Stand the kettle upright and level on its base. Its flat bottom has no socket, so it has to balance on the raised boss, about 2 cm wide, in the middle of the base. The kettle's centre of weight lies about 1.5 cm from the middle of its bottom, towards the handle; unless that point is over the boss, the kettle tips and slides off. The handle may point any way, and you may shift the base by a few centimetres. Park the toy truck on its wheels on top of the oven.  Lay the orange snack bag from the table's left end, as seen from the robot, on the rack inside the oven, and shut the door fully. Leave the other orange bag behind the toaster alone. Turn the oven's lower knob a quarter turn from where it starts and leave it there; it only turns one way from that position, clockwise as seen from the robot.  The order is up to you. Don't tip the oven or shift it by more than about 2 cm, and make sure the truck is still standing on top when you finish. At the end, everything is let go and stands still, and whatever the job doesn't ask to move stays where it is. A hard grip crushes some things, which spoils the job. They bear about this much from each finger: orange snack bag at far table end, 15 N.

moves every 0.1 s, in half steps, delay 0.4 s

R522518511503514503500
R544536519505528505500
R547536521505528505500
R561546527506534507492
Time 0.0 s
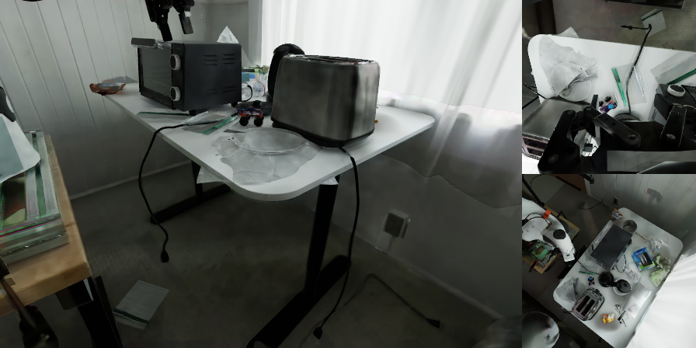C529 R456506414521598494429519568088e359396348

R571552533506540509492
R560542529506534509495
R567546534506536509500
R572550537506540509500
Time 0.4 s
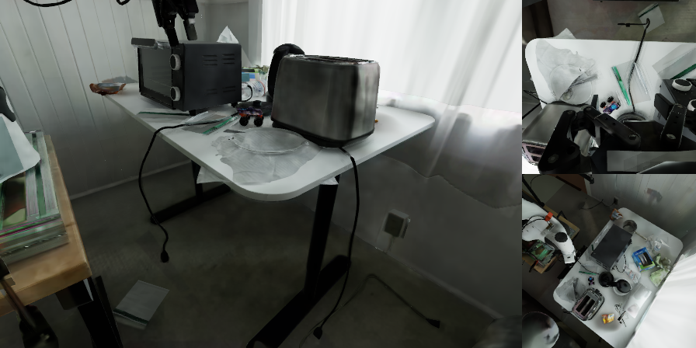C529 R460510415519598494437517576085e365394353

R560540531506534507500
R565546534506536509492
R570552537506540509492
R558542532506534507495
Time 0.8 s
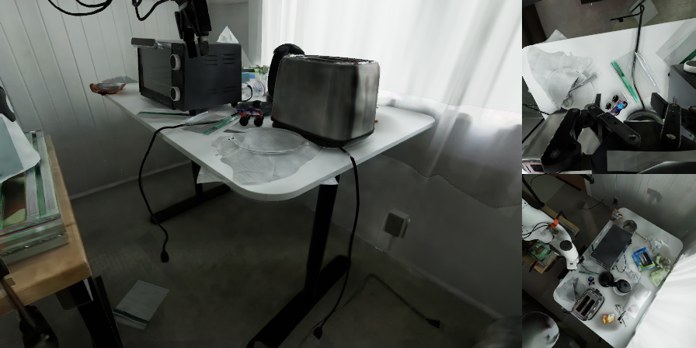C529 R468517419514599494451513586079e376393361

R565548534506538507500
R570552537508542508500
R558542532508534506500
R562544531508534506492
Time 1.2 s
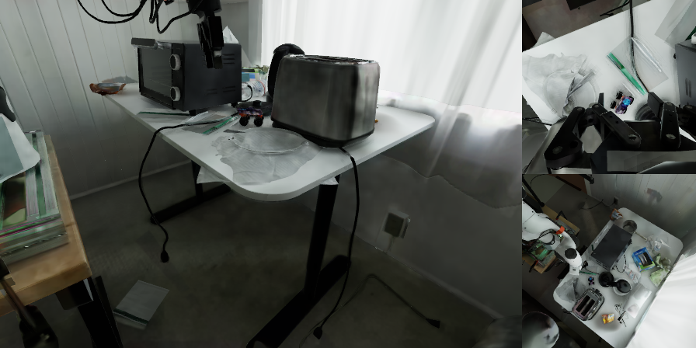C529 R476523422510599494466509594071e388394368

R562544529506534507492
R559542528506534507494
R547532521505526505500
R542528518505522505500
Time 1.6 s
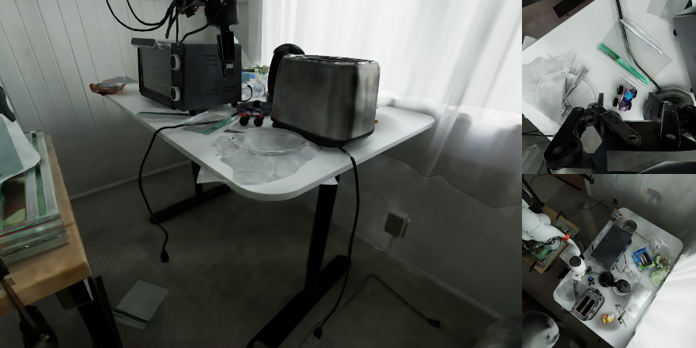C529 R483529426506600496482505598070e399397374

R537524515505520503500
R535520513505520503500
R532518512503518503500
R528518511503516503500
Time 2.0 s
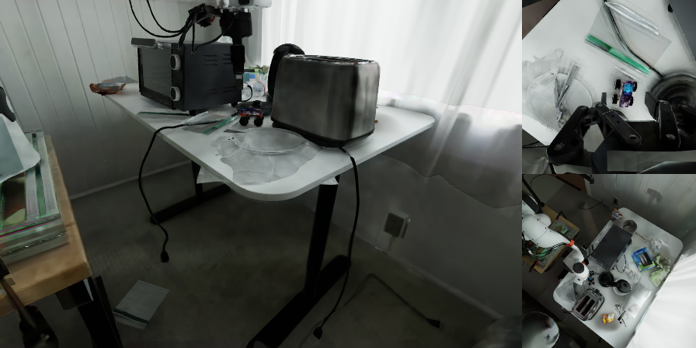C529 R489534429503600497494503600063e407400377

R526516512503514503500
R523516510503514503500
R523514508503514503500
R520512507503512503500
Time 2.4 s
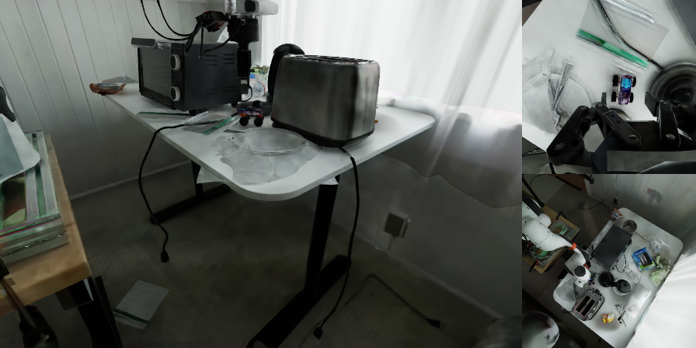C529 R493537431501600498502501600063e411403380

R516508504502510501500
R513506501501508502500
R508504500501506502500
R508502500
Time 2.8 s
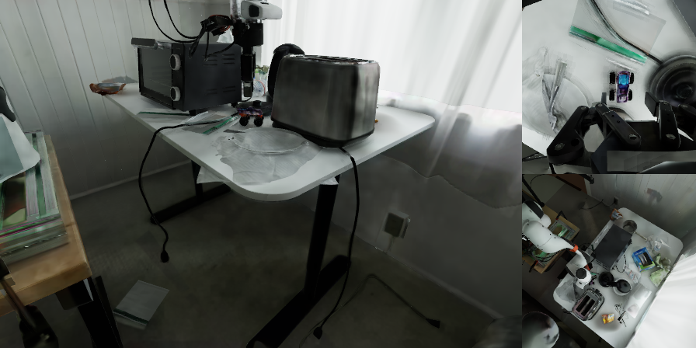C529 R495539432501600499506501600063e413404381

R506502500
R506502500
R504502499
hold
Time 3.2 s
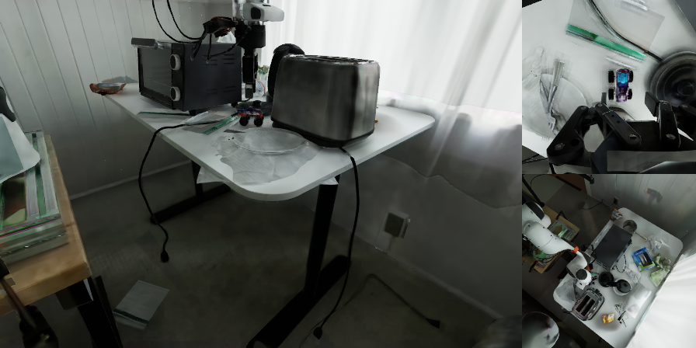C529 R496539432500600500508500600063e414405381

hold
hold
hold
hold
hold
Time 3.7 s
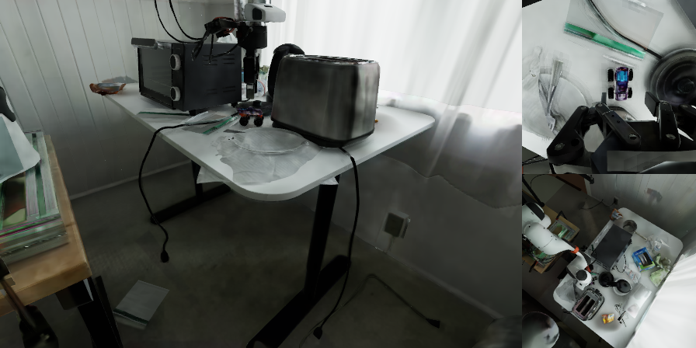C529 R497540432500600500509500600063e415405381

R496516501
R494532502
R494542502500498500500
R497542503
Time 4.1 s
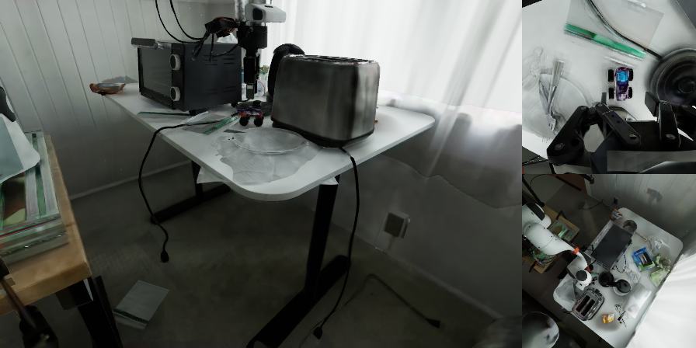C529 R496540432500600500509500600063e415405382

R499538504
R502532506
R502526506503498495500
R503522505503498495500
R503522505503498495500
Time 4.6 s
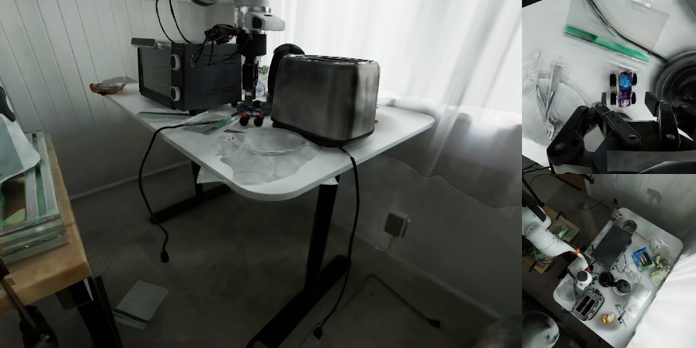C529 R495545432498600499510501600063e417407383

R502522506
R502520506
R501516504
R501510504
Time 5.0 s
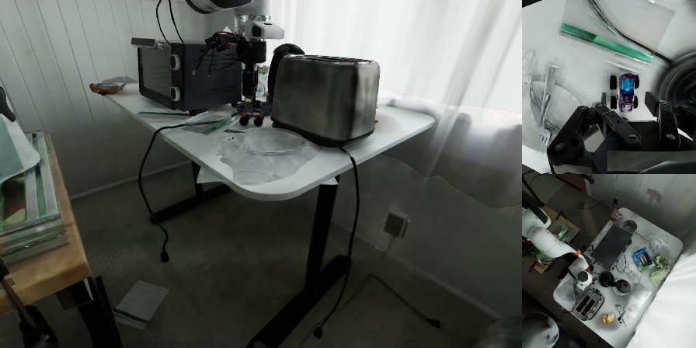C529 R495549432498600499510501600063e419408384

R502506506501498496460
R503502505501496496460
R503502505501498496460
R501502504501498496460
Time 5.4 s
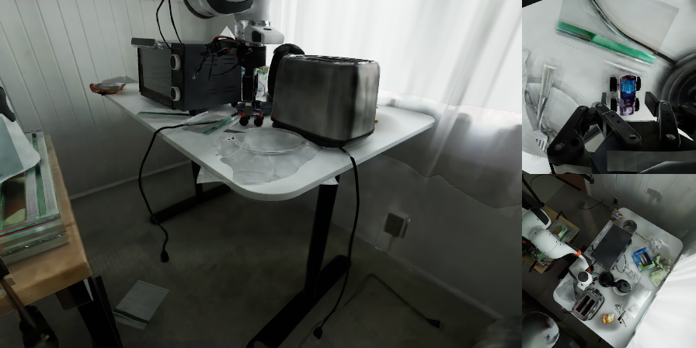C529 R495551432498600499510501600062e420409384

R499502502501498498461
R498502499499498498471
R495502495499498498474
R495502495500498500474
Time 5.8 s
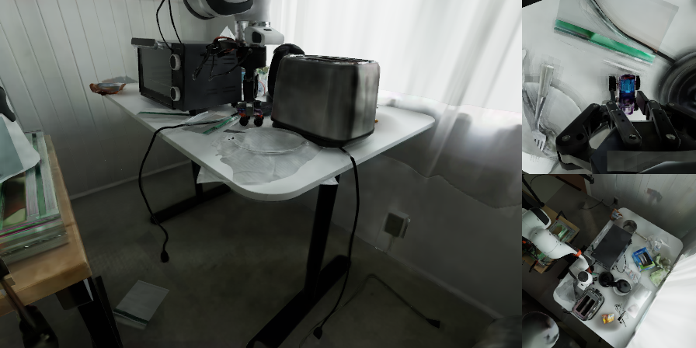C529 R496551432499600500509500600028e421409384

R494502493498498501474
R494504493
R494502493
R494502493
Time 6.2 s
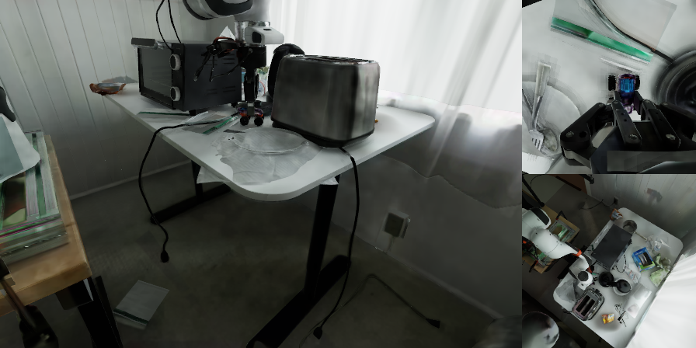C529 R496551433500600501509499600026e420409385

R494502493
R494502493
R494502493
R494502493
R494502493
R494502493
R494502493
R494502493
R496502493
R497456495
R497410495
R495366495
R495330495500498500490
R492316500500490500490
R487314506500480500490
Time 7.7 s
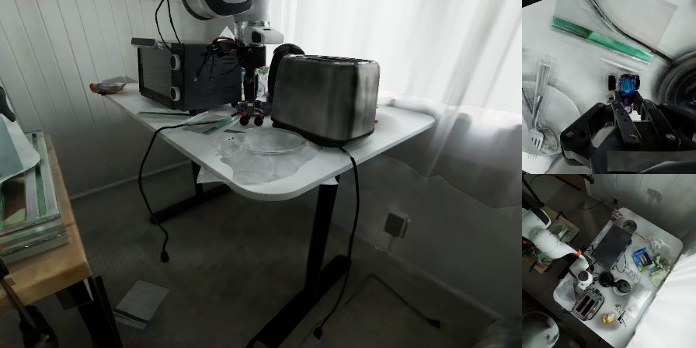C529 R496549433500600500508500600026e418408383

R480322512501468502490
R476328519501458502490
R470340527501452504490
R466350534501450504490
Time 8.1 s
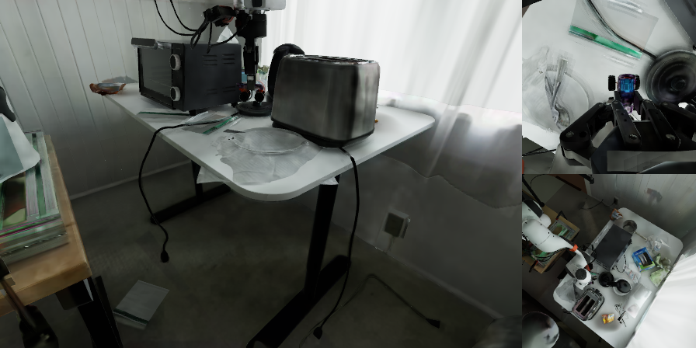C529 R496527432501600499505501600026e409401378

R453370550503452503490
R444388563503454503490
R434418572503460505490
R432438576503464505490
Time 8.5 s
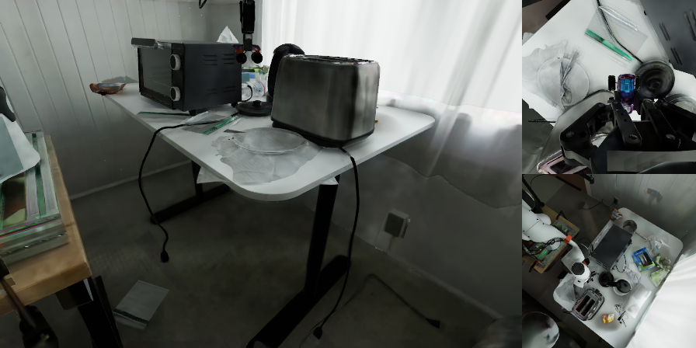C529 R493505435501600499483502599026e399397374

R438456569503470505490
R440468568503474505490
R438474570503474505490
R433476574502476506490
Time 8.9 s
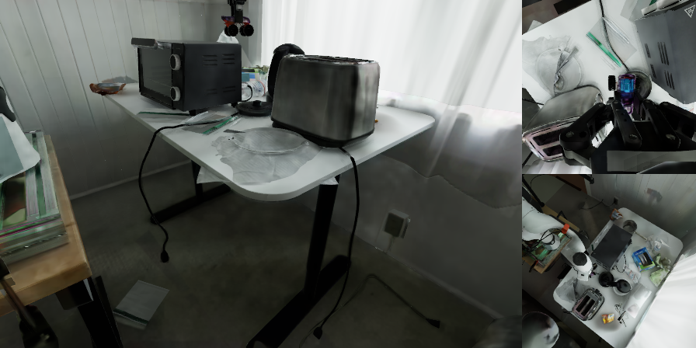C529 R484493444502600499463502593026e393395372

R449476557502482506490
R450476559502482506490
R448476562503480505490
R441478572503478505490
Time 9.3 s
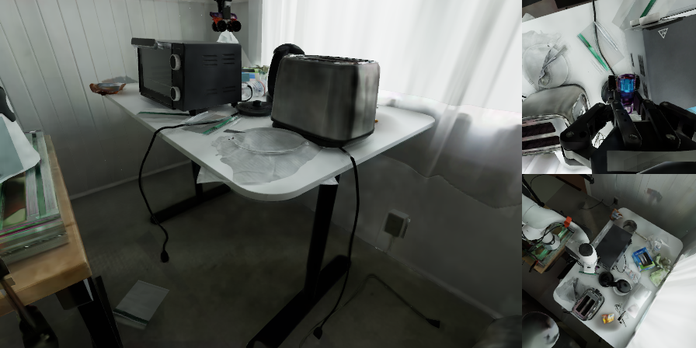C529 R475492454502600499452502588026e391395373

R454478560503482505490
R453482564502482506490
R452484567502482506490
R450488569502480506490
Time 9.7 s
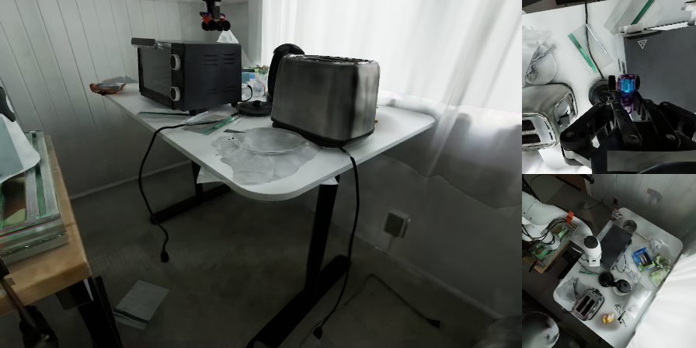C529 R467492462502600499444502583026e390395374

R460488560502484506490
R473500547501488504490
R486510533501492504490
R495518526501494504490
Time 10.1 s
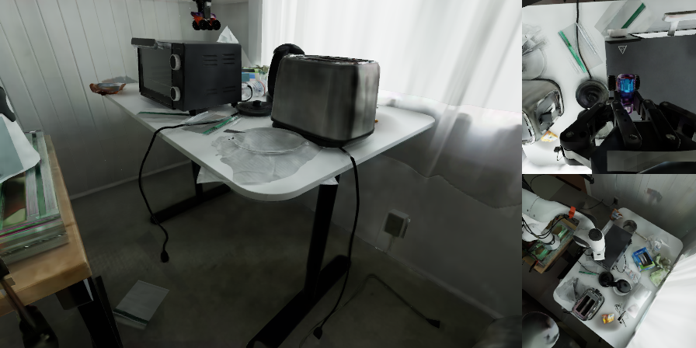C529 R459492470502600500437502578026e389395376

R499518525502494501490
R500516525502494501490
R499512521
R500502516
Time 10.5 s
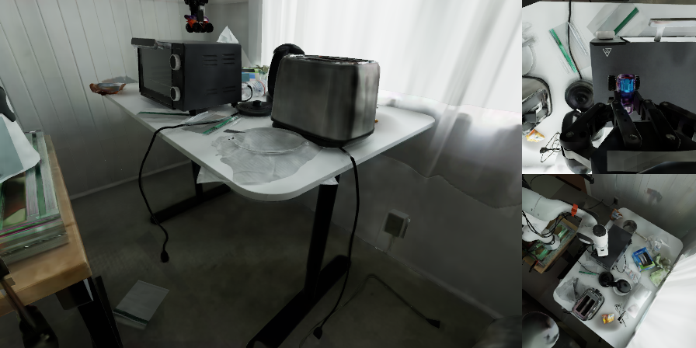C529 R455494474501600499434501575026e390396378

R502502514
R503502512
R503506510
R503504510
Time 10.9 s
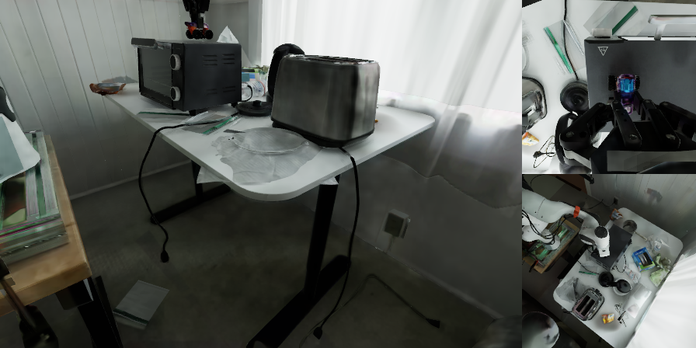C529 R454498475499600499433500574026e392396380

R503500510
R503496510
R503496510
R503496510
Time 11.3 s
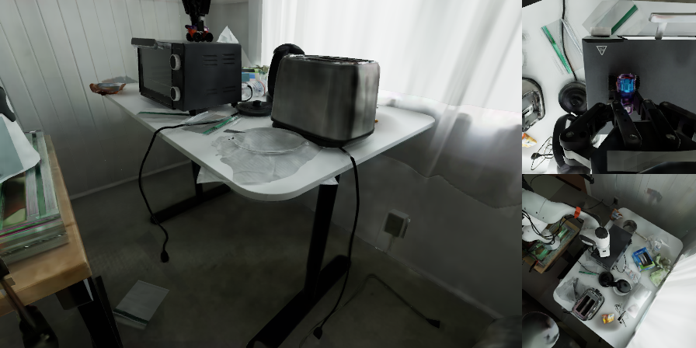C529 R454500476499600499433500574026e393397380

R502496508
R503496505
R503496503
R503496503
R504496501
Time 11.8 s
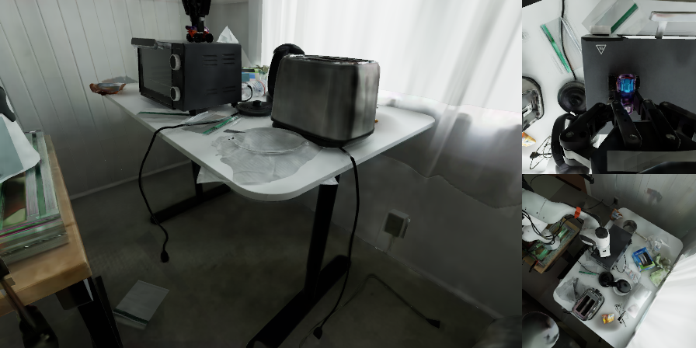C529 R454500477500600500432500574026e393397380

R504496501
R504496501
R502496501
hold
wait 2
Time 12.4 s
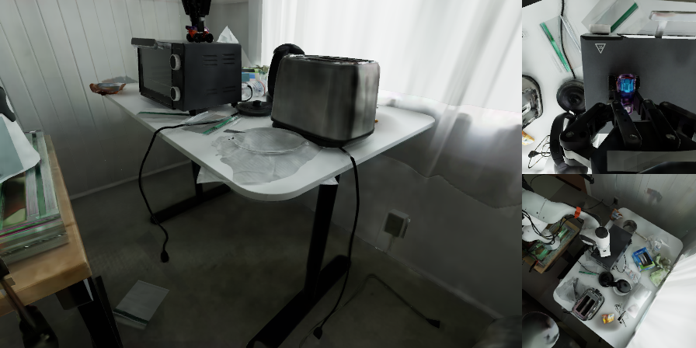C529 R454500477500600500432500573026e393397380

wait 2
R499500498500500500529
R499500498500500500529
R499500498500500500529
R499500498500500500520
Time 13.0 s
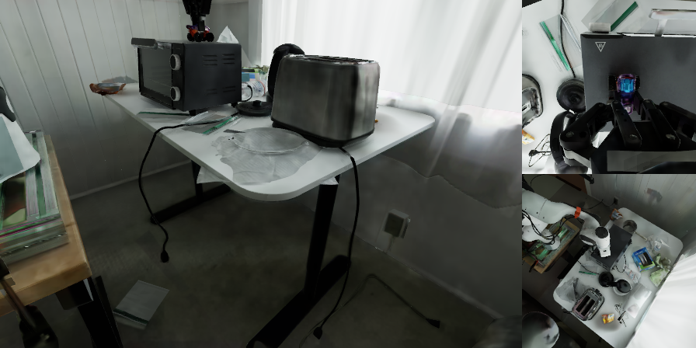C529 R455499477500600500432500573026e393397380

R499500498500500500510
hold
hold
hold
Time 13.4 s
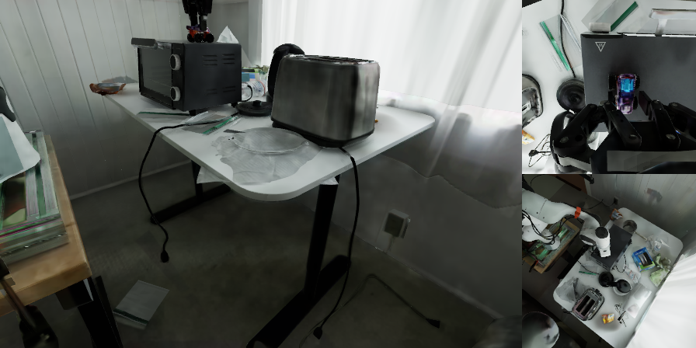C529 R455500477500600500432500573055e393397380

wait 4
R502460499
R506418498
R535416499500496500500
R562430498500492500500
R567460496501492502500
R580488497499490502500
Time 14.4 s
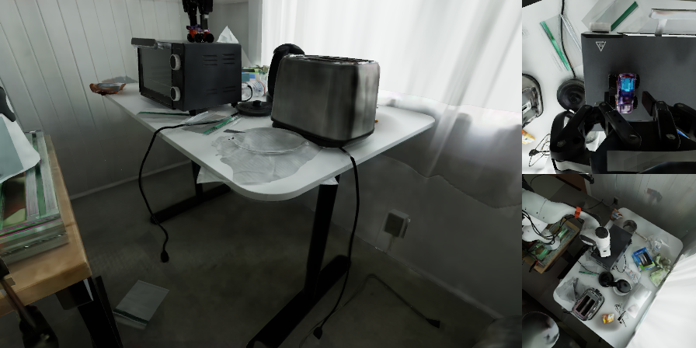C529 R455497477500600500432500573055e393397380

R588508503499488502500
R595516508497488503500
R600522510497486503500
R603524512497486503500
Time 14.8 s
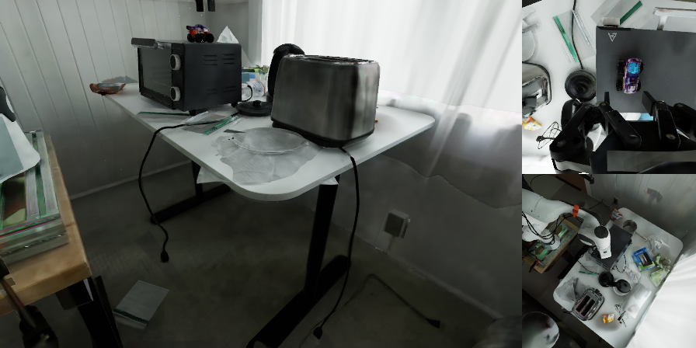C529 R464487476501600501429500570055e395397380

R603524512499486502500
R601528512498488501500
R600532510498488501500
R598534511498488501500
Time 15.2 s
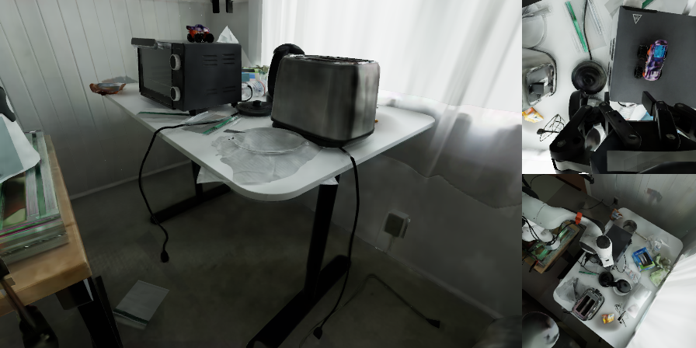C529 R477489475501600501424500566055e402400384

R596540511498486501504
R596544511498486501500
R590544511496488501500
R570534512496492501500
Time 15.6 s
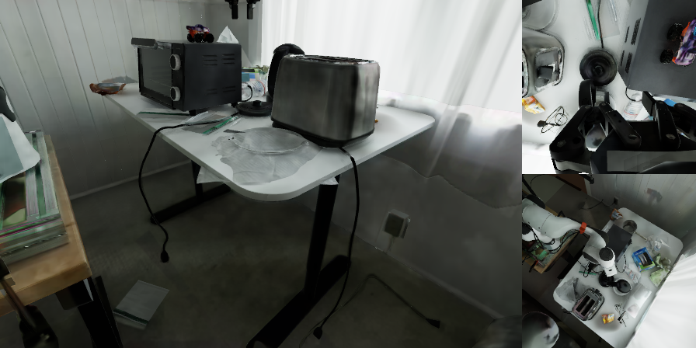C529 R492493475500600501421500561055e411406388

R559530513498492501500
R551526513498492501500
R546522510498494501500
R543520507
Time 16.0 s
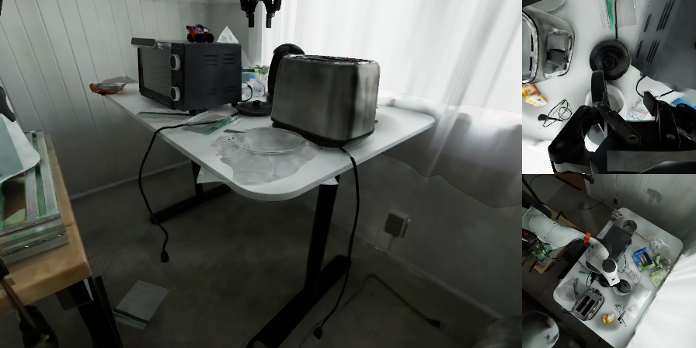C529 R504499475500600501417500556060e419412392

R537518507498496499500
R531516506
R527516507498496499500
R522514506
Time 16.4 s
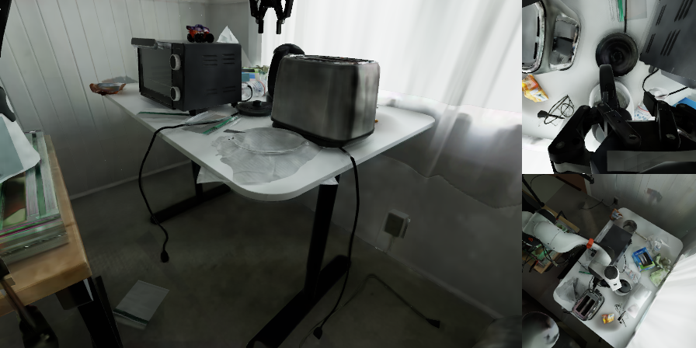C529 R511502476500600501416499554060e424417394

R522514506496496501500
R522514504
R518512505
R514510505
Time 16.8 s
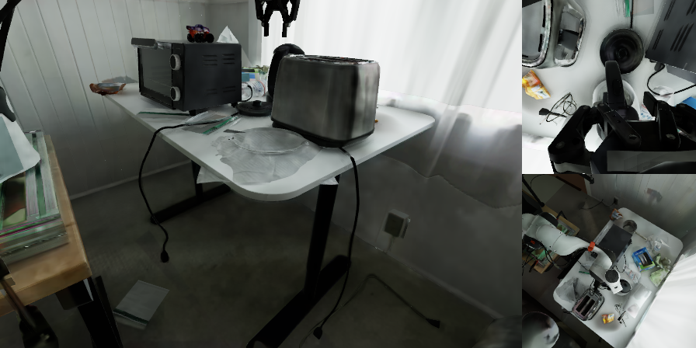C529 R514503476500600501415499552060e427420395

R510508506
R505506505
R505506503
R503506503
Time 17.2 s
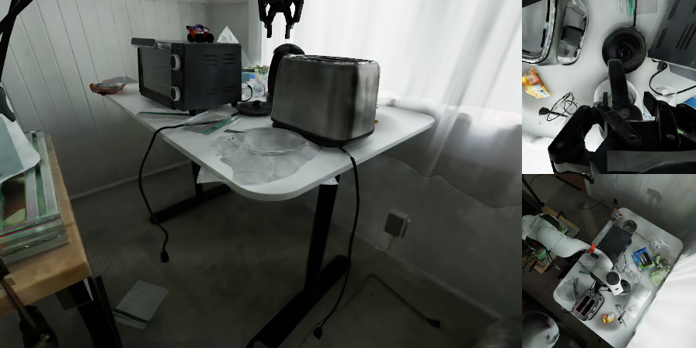C529 R516504476499600501414499552060e428422396

R503506503
R501506504
R501504504
hold
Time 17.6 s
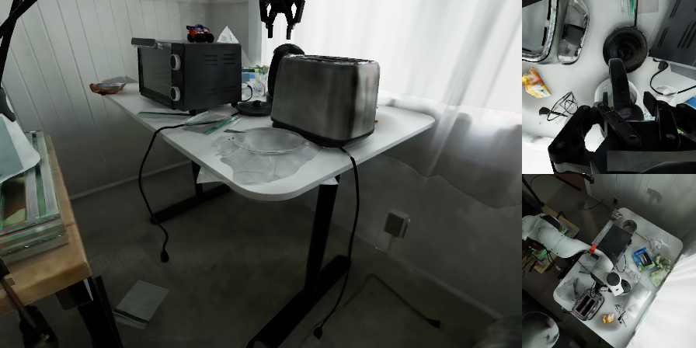C529 R517505476499600501414499552060e429423397

hold
hold
hold
hold
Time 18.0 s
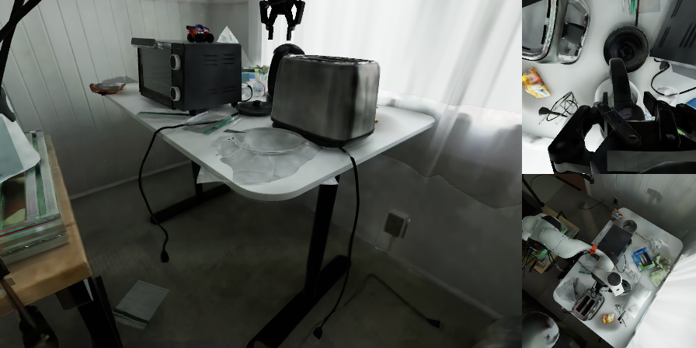C529 R517506477499600500414500551060e429423397

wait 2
R496516501513492501500
R495532503525486501500
R493550504536482503500
R487556499538482504500
R482556495530488504500
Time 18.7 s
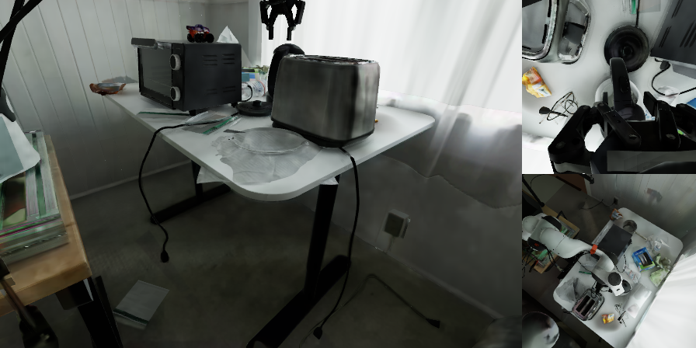C529 R518506477500600500414500550060e430424397

R476550494519494503500
R473540499513496501500
R474524505510498499500
R479518508508500500500
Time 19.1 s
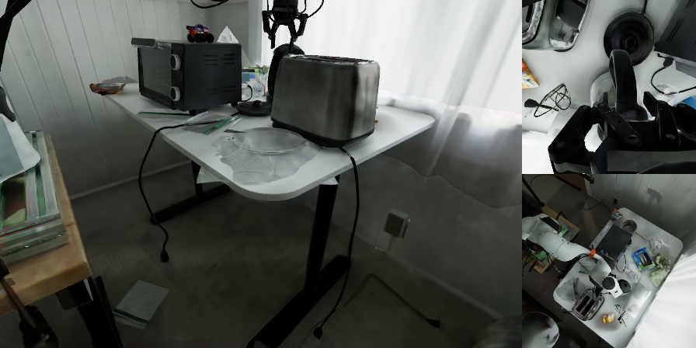C529 R520515478498599515410492542060e431423394

R485516506509500502500
R487516506509502502500
R489518507509502502500
R492518508508502500500
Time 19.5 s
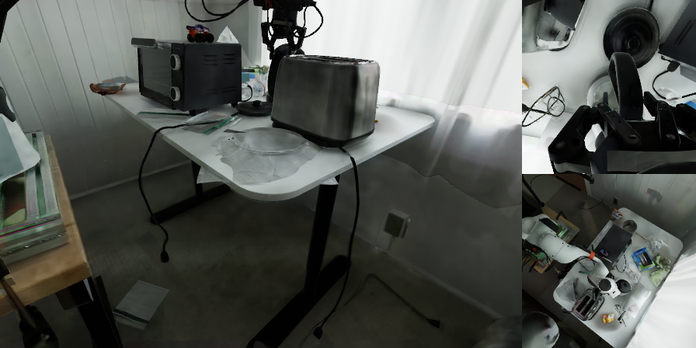C529 R518521478498599517409491540060e432423393

R495516512508502500500
R498512517508502500500
R499508519506502500500
R498504517506502500500
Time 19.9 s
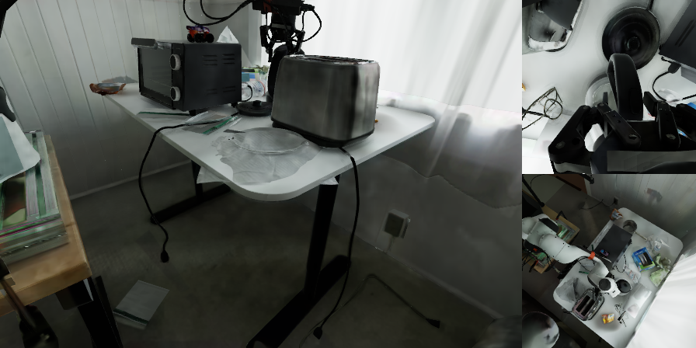C529 R518523478497599517409491540060e432423393

R498502517506502500500
R500500515506502500500
R500500515506502500500
R500500515506502500500
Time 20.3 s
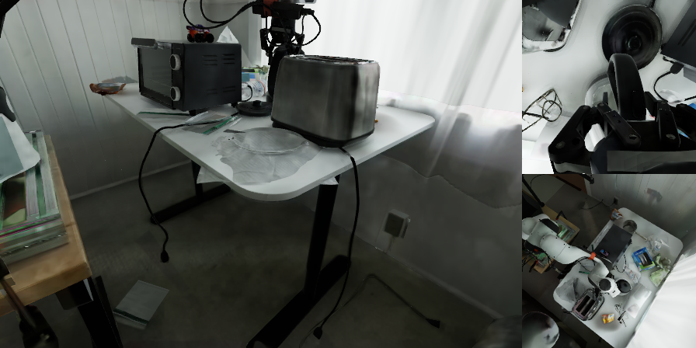C529 R518525478497598517409491540060e432424393

R500500515506502500500
R501500512506502500500
R500500508
R501500504
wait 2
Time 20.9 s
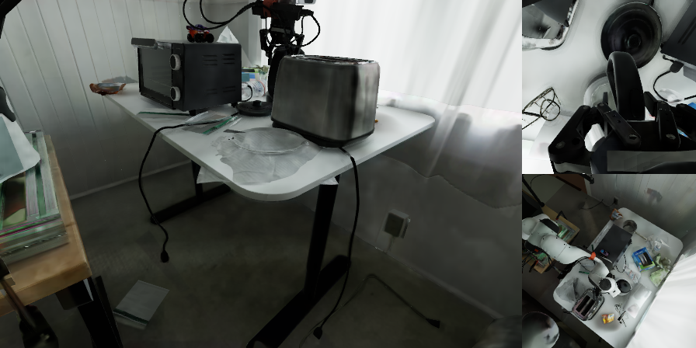C529 R518525480498598518409490540060e433424394

hold
R499498498500500500460
R498500499500498500460
R498500501500498500460
